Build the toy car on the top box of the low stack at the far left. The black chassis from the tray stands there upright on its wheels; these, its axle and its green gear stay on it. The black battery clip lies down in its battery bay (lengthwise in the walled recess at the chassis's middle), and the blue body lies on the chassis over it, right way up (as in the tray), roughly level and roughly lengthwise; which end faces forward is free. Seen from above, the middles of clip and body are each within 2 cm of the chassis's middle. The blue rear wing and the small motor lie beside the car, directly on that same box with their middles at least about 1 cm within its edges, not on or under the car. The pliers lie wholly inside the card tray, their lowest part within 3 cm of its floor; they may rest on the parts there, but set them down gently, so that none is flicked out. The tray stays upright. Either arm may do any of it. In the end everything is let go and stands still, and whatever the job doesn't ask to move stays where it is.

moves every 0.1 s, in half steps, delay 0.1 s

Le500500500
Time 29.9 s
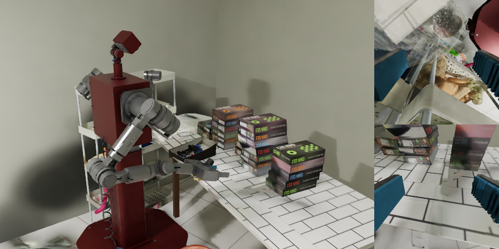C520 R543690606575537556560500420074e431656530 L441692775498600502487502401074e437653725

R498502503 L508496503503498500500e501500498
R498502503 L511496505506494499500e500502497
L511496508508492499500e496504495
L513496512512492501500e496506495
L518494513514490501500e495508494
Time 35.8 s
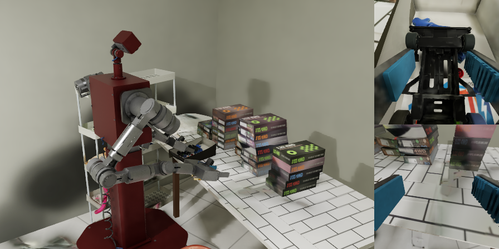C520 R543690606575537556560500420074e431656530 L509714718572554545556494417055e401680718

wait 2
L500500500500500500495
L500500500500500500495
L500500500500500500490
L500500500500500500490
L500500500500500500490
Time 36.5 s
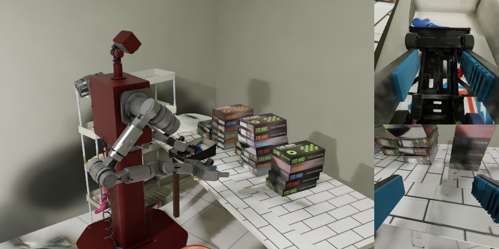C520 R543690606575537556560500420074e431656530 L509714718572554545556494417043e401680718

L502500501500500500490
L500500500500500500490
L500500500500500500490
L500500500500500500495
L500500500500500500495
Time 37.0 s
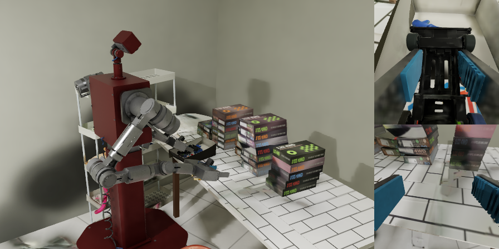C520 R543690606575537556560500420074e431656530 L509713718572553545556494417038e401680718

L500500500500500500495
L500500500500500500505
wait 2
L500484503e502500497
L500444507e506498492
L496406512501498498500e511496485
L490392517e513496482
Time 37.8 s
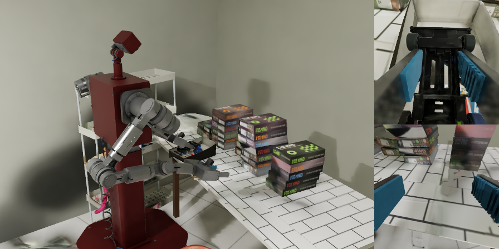C520 R543690606575537556560500420074e431656530 L508699720572553546556495417038e402680716

L484406518497500500500e511496485
L486440512e507496490
L494478505e502500497
L499496502
hold
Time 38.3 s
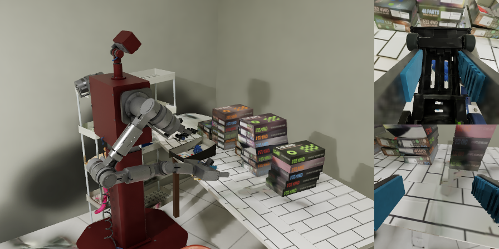C520 R543690606575537556560500420074e431656530 L506688722572553545556494418038e404679714

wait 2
L504500505e500500503
L512496518504500501500e506498502
L522494538509498501500e513494502
L532490558510494503500e521490505
L539484575513492502500e530486507
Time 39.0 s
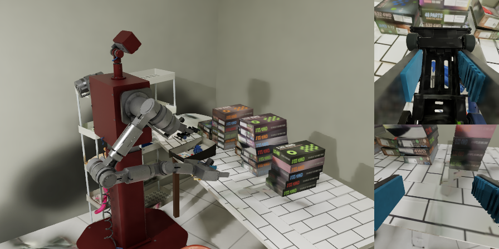C520 R543690606575537556560500420074e431656530 L510688730570552549558499419038e407678715

L545482592513492502500e533484506
L546484607514490505500e537480507
L544480620514490508500e543474509
L539482627514490508500e545470510
L534484631510490507500e546468511
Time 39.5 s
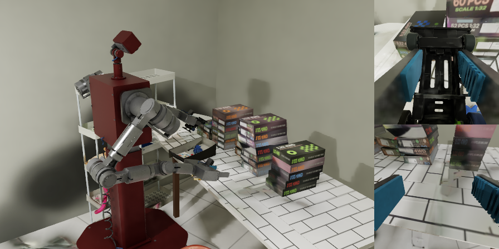C520 R543690606575537556560500420074e431656530 L522683759562548561564513424038e417672717

L530488630507492510500e549462511
L524494628503492510500e551456512
L518500619501494508500e549454511
L515506609499496509500e546452511
L514514594494498508500e546448511
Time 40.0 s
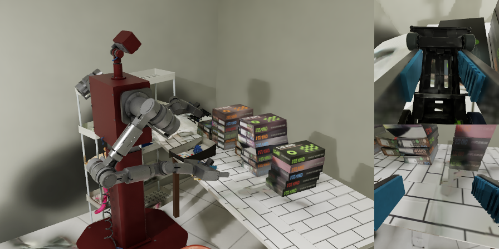C520 R543690606575537556560500420074e431656530 L528683793554551566566523428038e430661720

L515518575492500504500e542448510
L518518557492504501500e537448510
L520522537490508500500e535448510
L528520520487508498500e533446509
L533518502486508495500e529446508
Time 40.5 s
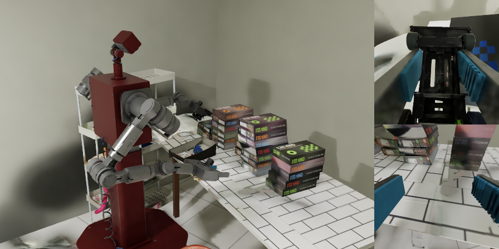C520 R543690606575537556560500420074e431656530 L534688806556558559561518423038e440647722

L538512488487510493500e523452506
L540506479489512492500e520456507
L541500470490512490500e516460502
L541494468493510490500e513464502
L535494469493508490500e510470503
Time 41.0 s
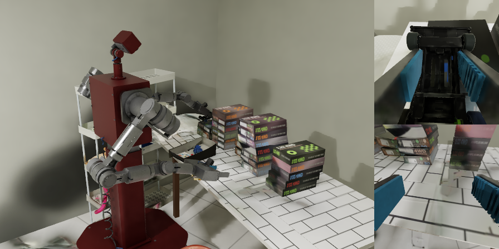C520 R543690606575537556560500420074e431656530 L546689799568558546553505415038e446635724

L529492474493506493500e508476503
L522492479496504495500e505482504
L514494488e503490500
L504500495e500496500
hold
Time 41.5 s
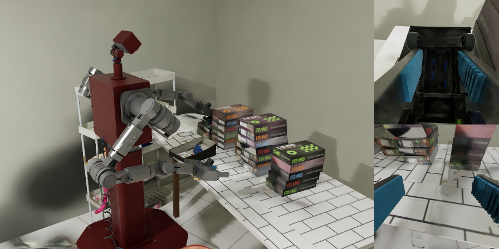C520 R543690606575537556560500420074e431656530 L550688795571557542551501414038e447631724

hold
hold
hold
L502510501e497504508
L502534504e492514524
L499558502e485522534
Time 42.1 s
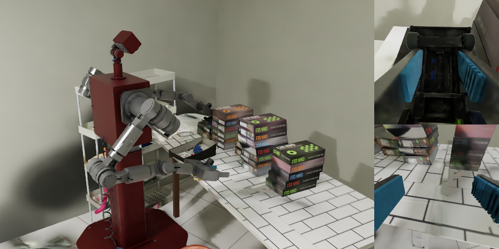C520 R543690606575537556560500420074e431656530 L551692794571556542551500414038e446632726

L494554501e487520528
L496526499e495508511
L499504502
hold
hold
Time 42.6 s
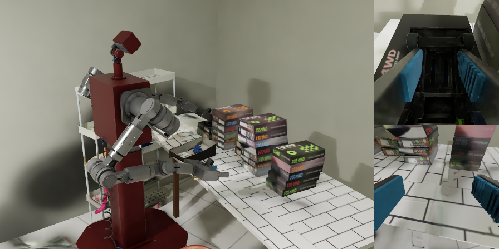C520 R543690606575537556560500420074e431656530 L551697794571556542550501414038e445634730

hold
L500500500500502500514
L500500500500502500512
hold
hold
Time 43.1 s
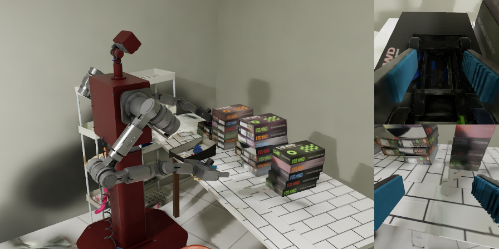C520 R543690606575537556560500420074e431656530 L550697794571556542550501413050e445634730

hold
hold
L500486503e503496492
L500458503e509488477
L499440502e512484467
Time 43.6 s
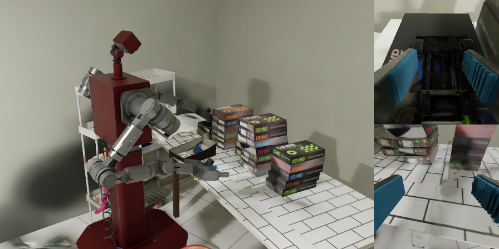C520 R543690606575537556560500420074e431656530 L550692796571556542550502413050e446633728

L501452496e509486474
L501480498e503494490
hold
hold
hold
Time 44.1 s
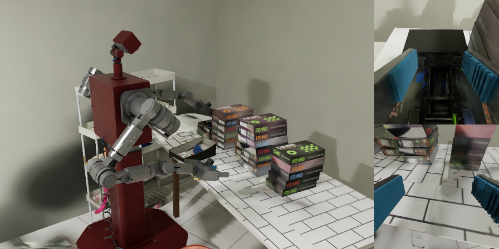C520 R543690606575537556560500420074e431656530 L550687795571556542550501413050e447631724

hold
L497502500e500502500
L493504503500498503500e498506499
L487506508501496506500e496512499
L481508513503496507500e494518498
L476508512503494507500e494522495
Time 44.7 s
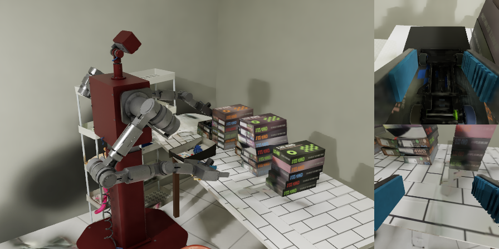C520 R543690606575537556560500420074e431656530 L547688796568559544552504415050e446635724

L472508512503492510500e491528496
L471504509503492510500e488532496
L469502505504492508500e485536494
L470498498504492508500e483540493
L473498486506492509500e480540493
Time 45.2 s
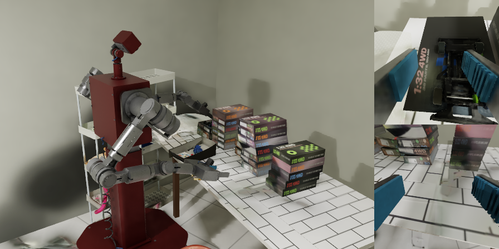C520 R543690606575537556560500420074e431656530 L539689797559562552559511420050e442644722

L475498472505490506500e477542491
L479492460506492505500e474546491
L480496446505494504500e471546492
L480500432504496501500e468546489
L480502419e467546491
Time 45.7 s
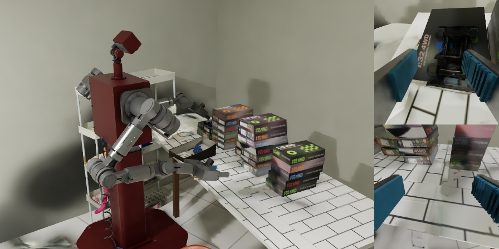C520 R543690606575537556560500420074e431656530 L534687786553561558564516425050e435654720

L479506406503498500500e466542493
L476512396501500498500e466538493
L473514390500504497500e464538492
L469518386497504498500e464534492
L463522384496504499500e466530493
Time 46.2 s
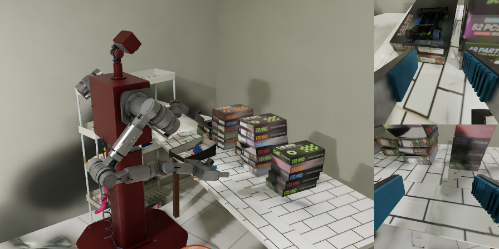C520 R543690606575537556560500420074e431656530 L525691756554560558565513425050e425666718

L456524390494504498500e466528493
L454524396494506498500e466528495
L452526406493506500500e469524495
L454524417493504500500e474520496
L459522431494504501500e478516496
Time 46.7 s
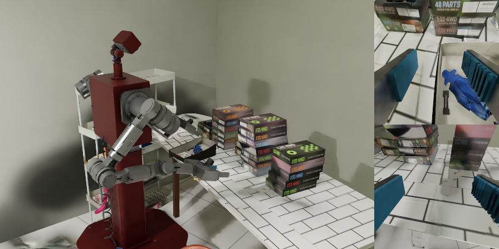C520 R543690606575537556560500420074e431656530 L514697733557563553563508423050e418671717

L466516444494504501500e482512497
L473512459e486508499
L483508476e490506500
L494504491e494504501
hold
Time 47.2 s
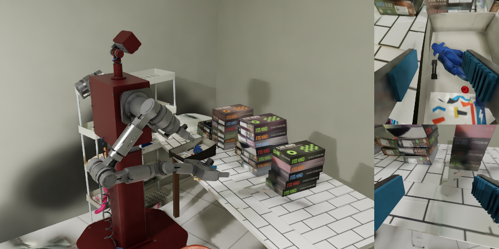C520 R543690606575537556560500420074e431656530 L508699724558564551562506422050e415673716

hold
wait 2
L498498499500502500466
L498498499500502500466
L501500498500500500488
hold
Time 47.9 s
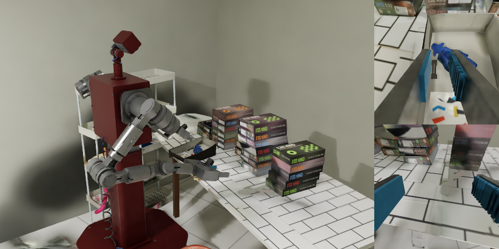C520 R543690606575537556560500420074e431656530 L508699724558564551562506422017e414674717

hold
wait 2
L505516506e496502505
L516554522e489506515
L520582534e485508521
L512568528e487506518
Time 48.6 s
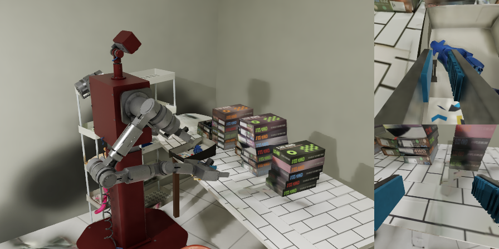C520 R543690606575537556560500420074e431656530 L511709728558564550562506422016e413674718

L503528512e494502508
L500504503
hold
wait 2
L500508500e499500502
L500520503e496502502
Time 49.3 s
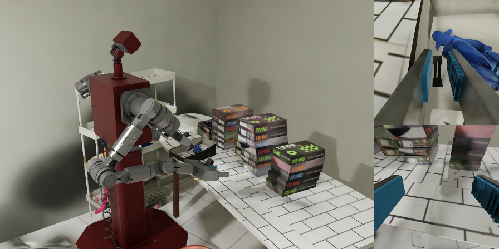C520 R543690606575537556560500420074e431656530 L511714729558564550562506422016e412675720

L499522504e494504501
L499512502e496502502
hold
hold
hold
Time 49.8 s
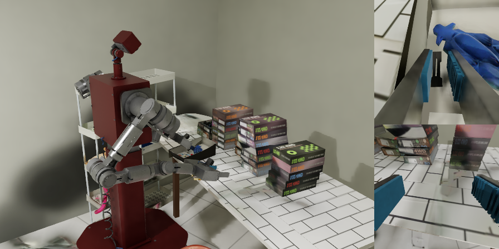C520 R543690606575537556560500420074e431656530 L511716730558564550562506422016e411675720

hold
L500500500500500500495
L500500500500500500495
L499500502500500500495
L500500500500500500495
L500500500499500502495
L500500500500500500495
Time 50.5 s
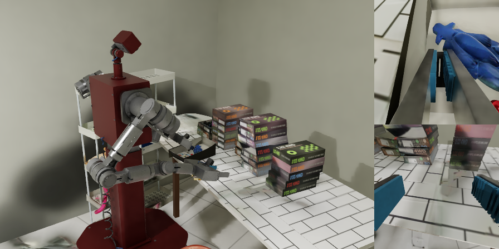C520 R543690606575537556560500420074e431656530 L511716730558564550562506422007e411675720

L500500500500500500495
L500500500500500500495
L500500500500500500495
L500500500500500500506
hold
hold
